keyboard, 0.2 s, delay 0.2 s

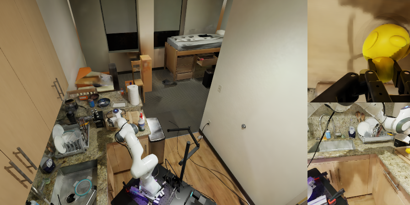R -493 1363 1453, -18 86 47, -93 0 -37, 26. Camera 1614, 0 59 81, 100 0 0

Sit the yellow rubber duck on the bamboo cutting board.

> z26
